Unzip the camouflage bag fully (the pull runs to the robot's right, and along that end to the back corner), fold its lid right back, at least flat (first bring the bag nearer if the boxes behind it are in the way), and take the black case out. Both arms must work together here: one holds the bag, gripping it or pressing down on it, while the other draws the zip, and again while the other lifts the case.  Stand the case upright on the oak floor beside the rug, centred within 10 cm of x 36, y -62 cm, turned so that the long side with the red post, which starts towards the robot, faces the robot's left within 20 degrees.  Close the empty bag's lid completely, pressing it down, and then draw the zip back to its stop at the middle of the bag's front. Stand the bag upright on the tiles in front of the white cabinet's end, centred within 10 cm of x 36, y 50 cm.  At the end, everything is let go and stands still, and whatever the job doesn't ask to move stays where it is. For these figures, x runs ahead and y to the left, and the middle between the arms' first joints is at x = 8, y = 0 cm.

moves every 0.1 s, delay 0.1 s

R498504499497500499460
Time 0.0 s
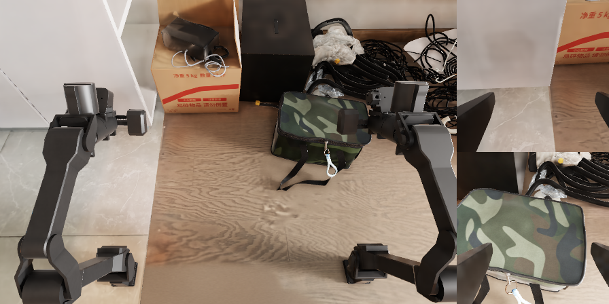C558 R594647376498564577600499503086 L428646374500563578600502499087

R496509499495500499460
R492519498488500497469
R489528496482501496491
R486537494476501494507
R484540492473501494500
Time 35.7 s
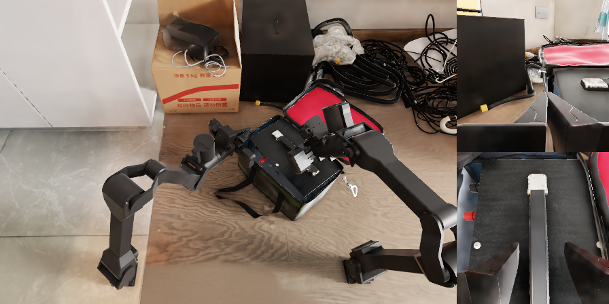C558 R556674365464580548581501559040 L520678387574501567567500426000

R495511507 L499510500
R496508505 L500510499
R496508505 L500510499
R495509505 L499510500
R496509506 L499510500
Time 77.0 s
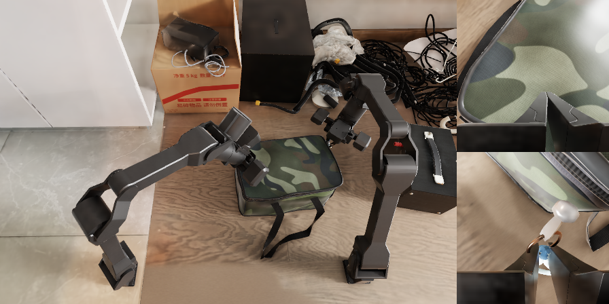C558 R587695381479596484421493561006 L521675355556579526557487419000

L498510498
L498510498
L499510498
L499510498
L499510499
L498510499
L499510498
L498510498
L498510498
L499510498
L498511498
L499511498
R501500491500504500494 L498511498
R502500482500508500494 L498510498
R503500475499511500494 L499510498
R504500474500512500494 L499510498
R504500473500512500494 L499511498
R504500474500513500494 L498510498
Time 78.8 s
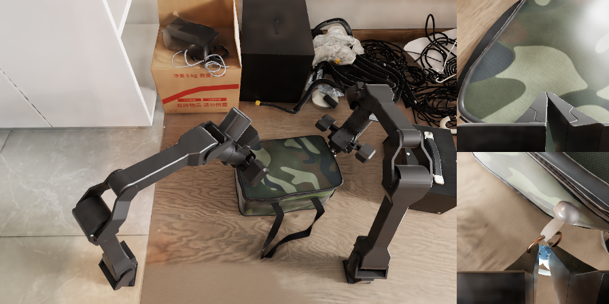C558 R588695372477597488432493573006 L521675355556579526557487419000

R504500474500513500494 L498510498
R504499473500513500494 L498511498
R503499473500513500494 L498511498
R503499473500513500494 L498511498
R504499473500515500495 L498510499
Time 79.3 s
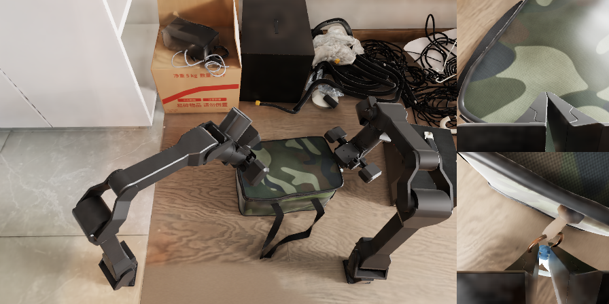C558 R590694359475597493450493586005 L521675355556578526556487418000

R504500473500516500495 L498510499
R502500476499514500495 L497511499
R502500480499512500495 L498511498
R503500482500511500495 L497511499
R503500483501510499495 L497510499
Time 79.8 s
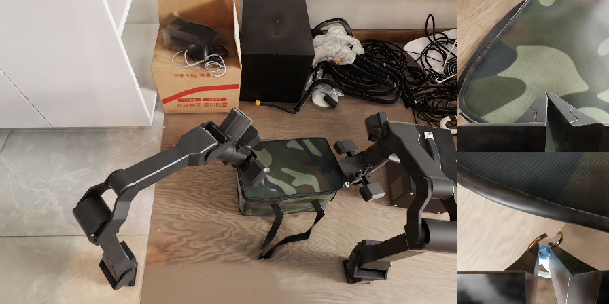C558 R591694347474596499471493595005 L522675355557578526556487418000

R503500483500510499495 L497510499
R503500483500510499495 L498510498
R502500483500511499495 L498510498
R501499483500511499495 L497510499
R500500483500511499495 L497511499
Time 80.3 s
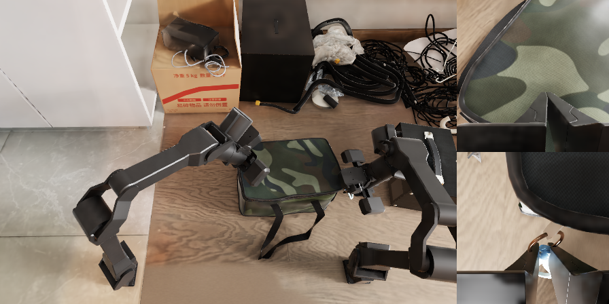C558 R591693338474596504488493599005 L522675355557578526556486418000

R498500483500511499495 L497510499
R496500484500512500495 L497511499
R494500484499512500495 L497510499
R490501485500513500495 L497511499
R486500486500514499495 L497510499
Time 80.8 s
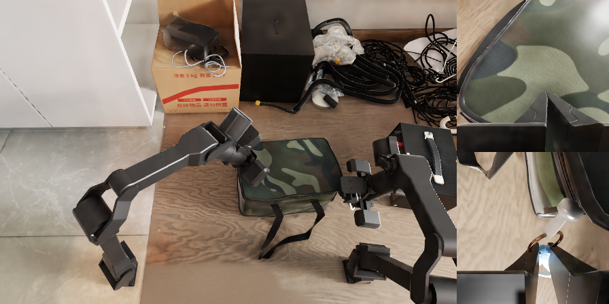C558 R589693330476597509508492599005 L522675355557578526556486418000

R482501488500515499495 L497510499
R479500490500516500495 L497510499
R476500492500515500495 L498510498
R475500495500515500495 L497510499
R475500497500514500495 L497511499
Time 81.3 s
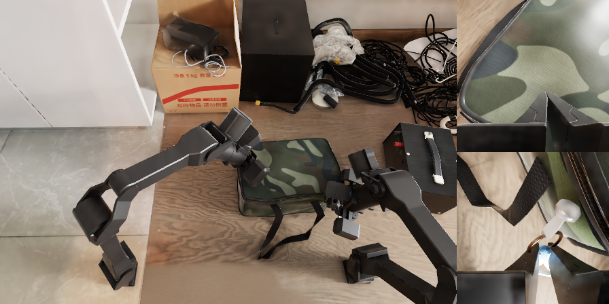C558 R579693325481597515533492594005 L522675355557578526556486418000

R475500497500514500495 L498510499
R475500497500515500495 L498510498
R475499498500515500495 L497511499
R475499499501516500495 L498511499
R476499500501516500495 L498511498
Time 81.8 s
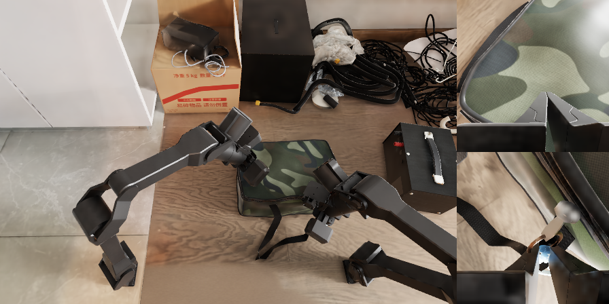C558 R566694322486597519555492583005 L522675355557578526556487418000

R481499500501510500495 L497510499
R485499500500503500495 L497510499
R487498501 L497511499
R487499500 L498510498
R487499500 L498511498
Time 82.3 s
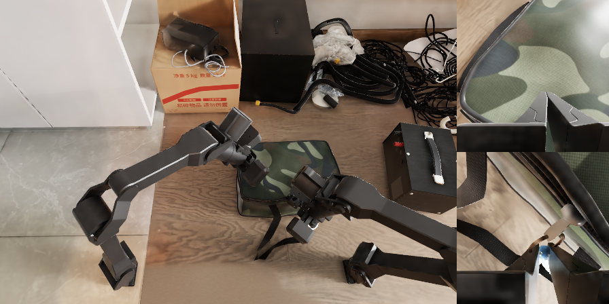C558 R558694321489597520564491576005 L521675355557578526556486418000

R487498501 L498511498
R492498501 L498510499
R497498501 L498511499
R498499502 L498510498
R498498502 L499510498
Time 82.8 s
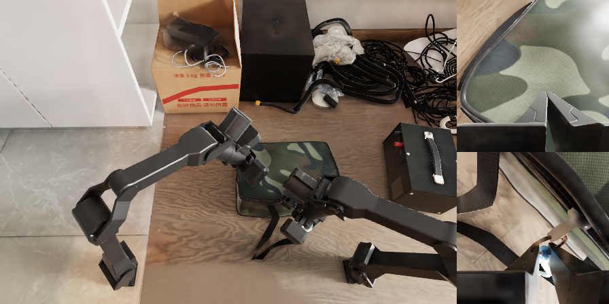C558 R554694321490598519564492576005 L521675355556579526556487419000

R499498502 L498510498
R499499502 L498510499
R498499502 L499510498
L499511498
L498511498
L498510499
L498510498
L498511498
L498511498
R499499499501500500517 L499510498
R497499498501500501517 L498511498
R497499499501500501514 L499510498
L499510498
R504493495 L496503498499500501500
R506486491 L494495498500500500500
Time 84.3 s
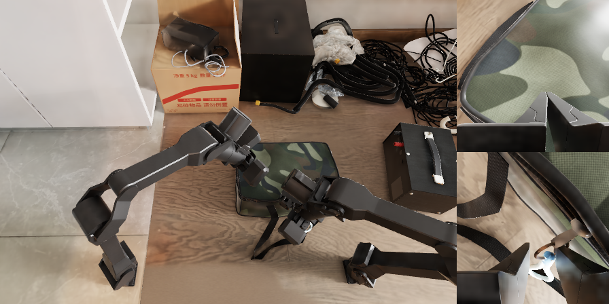C558 R552693321487597522564491577021 L521675355556579526557487419000

R513479490500498499540 L487481499502500498500
R520477489500496499540 L481466500504500495500
R540480493502489501540 L468463505505494496500
R558486497503483501529 L456469507504487499500
R565490500504479501515 L443478509503482502500
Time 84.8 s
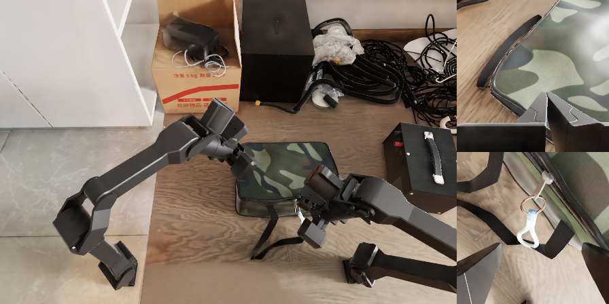C558 R564682318484596522557491582077 L510664356557575532560488421000

R558492499503480501500 L436482510502480503500
R538494499502487501500 L460491507501488502500
R534499511499487502500 L461490506501488502500
R540502524497485502500 L448487508502484503500
R542508539494482502500 L433483512502479503500
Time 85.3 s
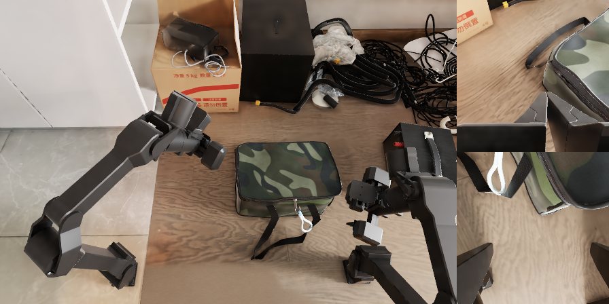C558 R589678321475595520532489594086 L485656360543576549580494440000

R535512548492481502500 L433483511502479503500
R524516549492485502500 L434484510502479503500
R514516546494486502500 L434483509502479504500
R499515536496491502500 L433488502501478503500
R489514529498496503500 L432491495500477501500
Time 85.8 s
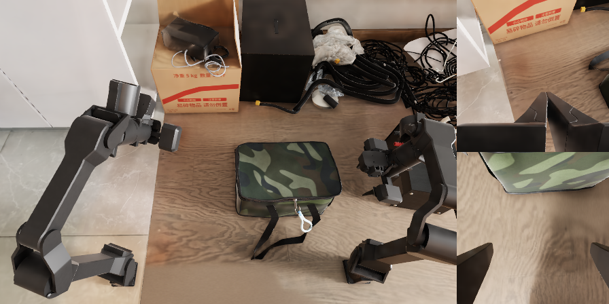C558 R601685345468595501504500600086 L451647364517576563596500473000

R481515525499498504500 L433495489500477500500
R478515525499498504500 L433497486499476500500
R480512520499498503500 L433498485499476500500
R484510516 L432498485499476500500
R492506508 L433497484500476500500
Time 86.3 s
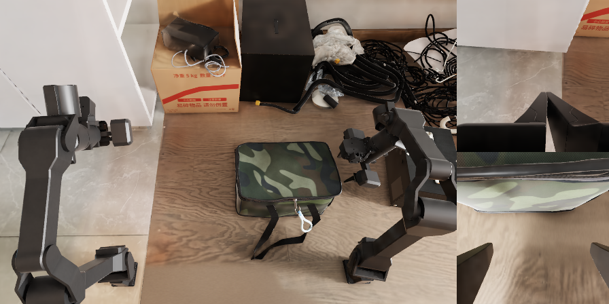C558 R592692357464593498499501600086 L417645358489577563599501515000

R498502502 L433497484500476500500
R501501498 L433498484499476500500
R501501498 L433498485499476500500
R500501498 L441498486499478499500
R500501498 L447497487500481500500
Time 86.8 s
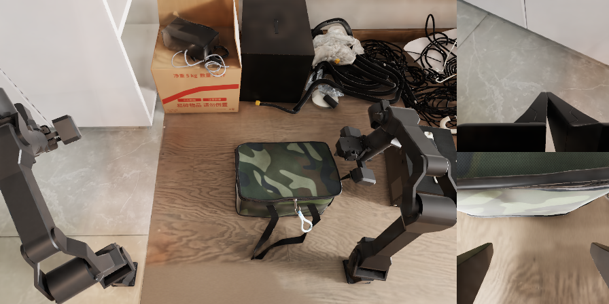C558 R590693359464593499500501600086 L384644349465577553584501554000

L464499492500487500500
L477500495500492500500
L491500498500497500500
L497500499
hold
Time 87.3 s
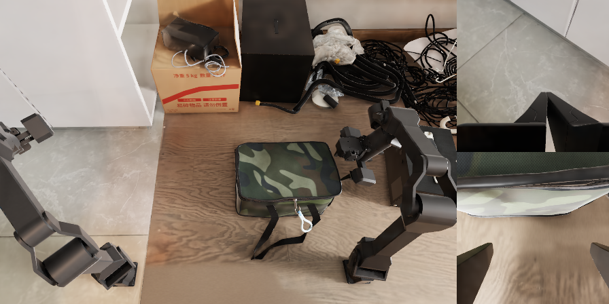C558 R591693359463593498500502600086 L370643346456577546574501568000

hold
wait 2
R493501497
R485500495500502501500
R479500494
R478500495500503500500
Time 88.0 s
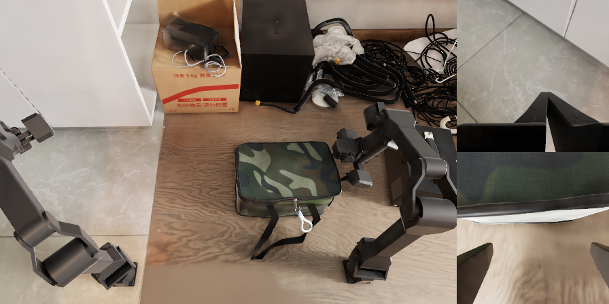C558 R587693357463593498501503600086 L370643346456577546574501567000

R472499497
R467499499
R464500500
R464500500
R457500500500501500500
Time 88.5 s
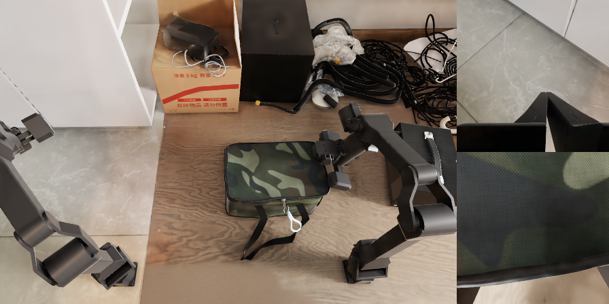C558 R571693356464593499503503600086 L370643346456577546574501567000

R450499500
R446499500500502501500
R447500500
R448500500501501502500
R447499500501501503500
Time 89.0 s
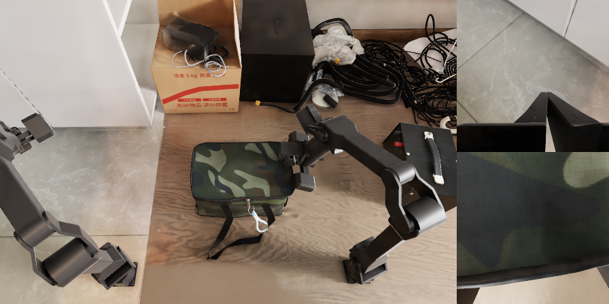C558 R546693355463593500505502600086 L370643346456577546574501567000

R447499500500501503500
R447499500500501503500
R447499500501501504500
R447499499501501505500
R447500499500501505500
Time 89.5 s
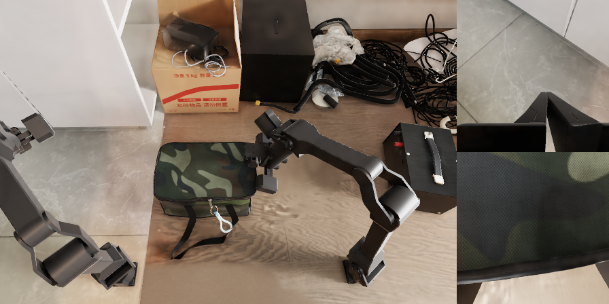C558 R520694354458591501506502600086 L370643346456577546574501567000

R447500500500501506500
R447499499501501506500
R446499499501501507500
R446499499501501509500
R447499499501501510500
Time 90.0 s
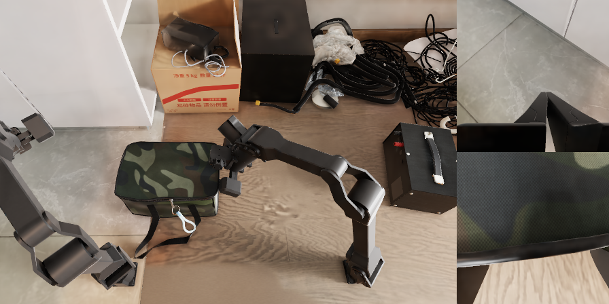C558 R493695353449586502508502600086 L370643346456577546574501567000

R447499499501501511500
R446498499501501512500
R448498498501501512500
R450499498501501513500
R451499499502501513500
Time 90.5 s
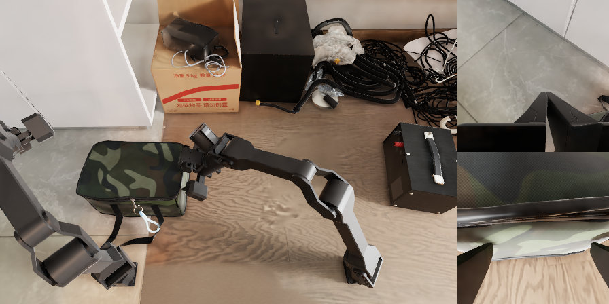C558 R467695352434575505509502600086 L370643346456577546574501567000

R451498498502500513500
R455499497501500512500
R460499498501501512500
R463498499501501512500
R465498499501501511500
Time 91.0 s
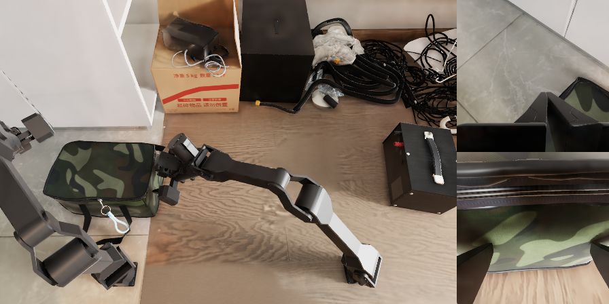C558 R445696350419559507510502599086 L370643346456577546574501567000

R466498499502500511500
R466499499502500511500
R470498499501500510500
R475499499501501508500
R486499499501501504500
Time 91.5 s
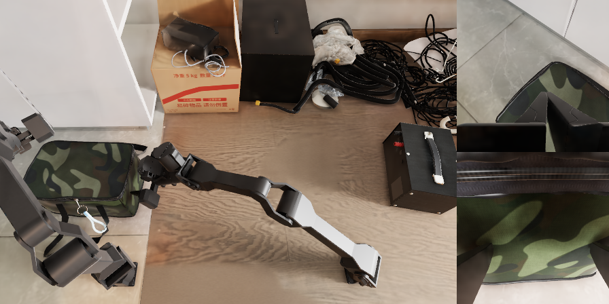C558 R428697350410544509511502599086 L370643346456577546574501567000

R495500499
hold
hold
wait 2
R507499499499501500500
R515498497499503499500
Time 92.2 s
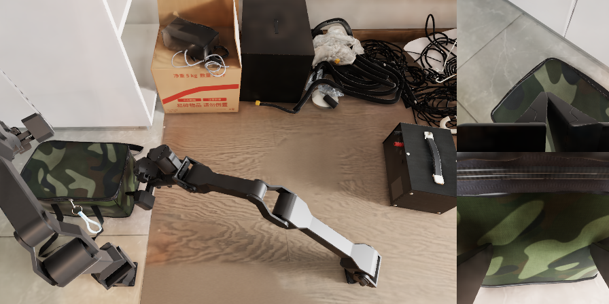C558 R426697349410542510511501599086 L370643346456577546574501567000

R524495498500507497500
R527490497500508496500
R529481498501513495500
R529472499502516494500
R528468499502518494500
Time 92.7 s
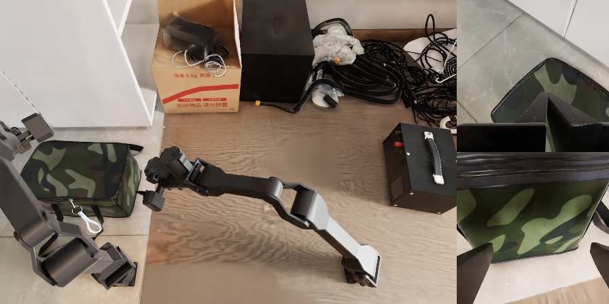C558 R438691348415547523526499597086 L370643346456577546574501567000

R527469500502518494500
R520478500501513495500
R514484501501509496500
R507492501500504498500
R502498500
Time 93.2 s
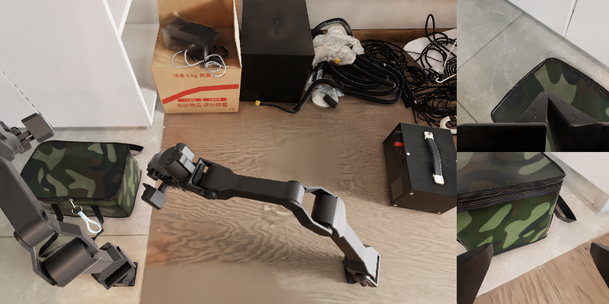C558 R448679348427553543546493588086 L370643346456577546574501567000

hold
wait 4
L500500500500500500540
L500500500500500500540
L500500499500500500540
L500500500500500500540
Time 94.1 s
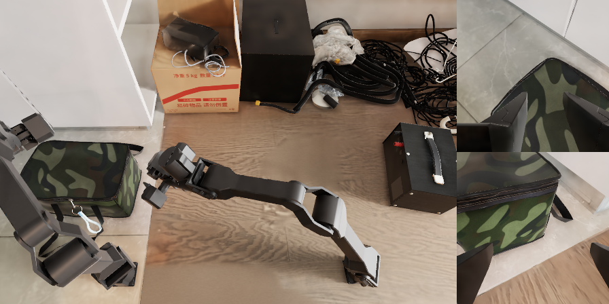C558 R448678348427553543547493588086 L370643346456577546574501567040

L500500500499500500537
L500500500500500500525
hold
hold
hold
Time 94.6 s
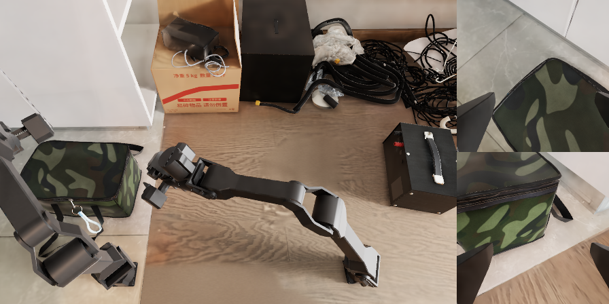C558 R448678348427553543547493588086 L370643346456577546574502568086

hold
hold
hold
hold
hold
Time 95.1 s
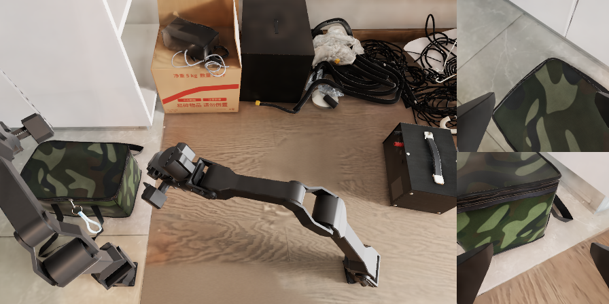C558 R448678348427553543547493588086 L370643346456577546574502568086

hold
hold
hold
hold
hold
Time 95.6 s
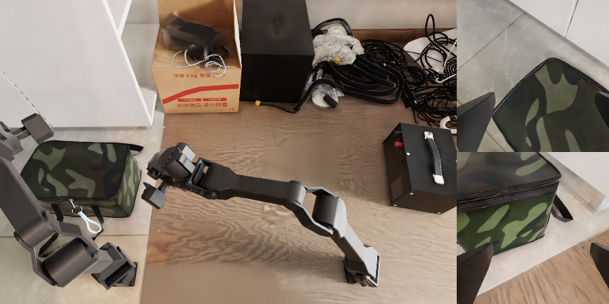C558 R448678348427553543547493588086 L370643346456577546574502568086

hold
hold
hold
hold
hold
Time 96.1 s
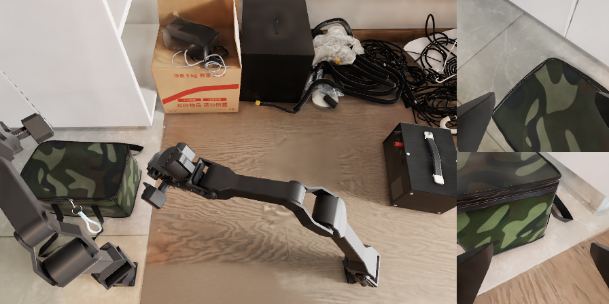C558 R448678348427553543547493588086 L370643346456577546574502568086

done
